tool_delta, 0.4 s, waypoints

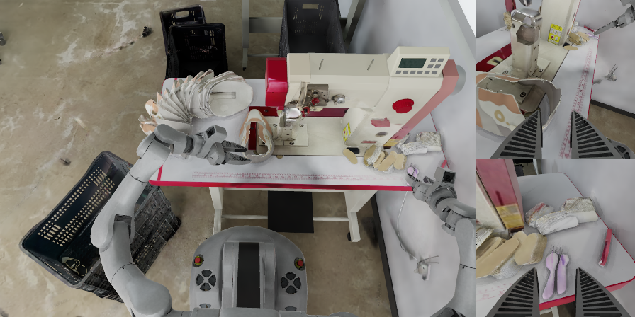R 653 1086 511, 16 69 70, 97 3 -25, 57. L 8 1022 578, 77 61 17, 30 -11 -95, 44. Camera 1124, -2 88 48, 100 2 0

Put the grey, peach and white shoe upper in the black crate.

R495501516501499498501 L498501546499500500500
